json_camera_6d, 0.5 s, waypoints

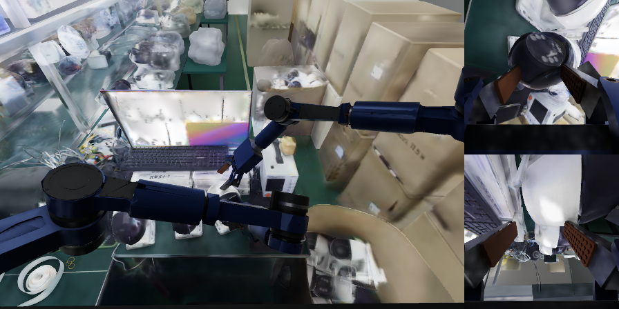R -37 89 777, -61 62 49, 16 70 -69, 65. L 9 186 724, -28 6 96, -39 -92 -5, 57. Base. Camera 803, 0 -71 -70
{"right": {"position": [-0.037, 0.089, 0.777], "rotation": [0.774, 0.350, 0.528, 0.155, 0.703, -0.694], "gripper": 0.065}, "left": {"position": [0.009, 0.186, 0.724], "rotation": [-0.878, 0.390, -0.279, -0.391, -0.919, -0.053], "gripper": 0.057}, "base": [0.000, 0.000, 0.000]}

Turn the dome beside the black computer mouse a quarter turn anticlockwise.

{"right": {"position": [-0.036, 0.089, 0.777], "rotation": [0.776, 0.343, 0.529, 0.158, 0.707, -0.690], "gripper": 0.064}, "left": {"position": [0.001, 0.190, 0.722], "rotation": [-0.807, 0.525, -0.269, -0.524, -0.848, -0.081], "gripper": 0.053}, "base": [0.000, 0.000, 0.001]}
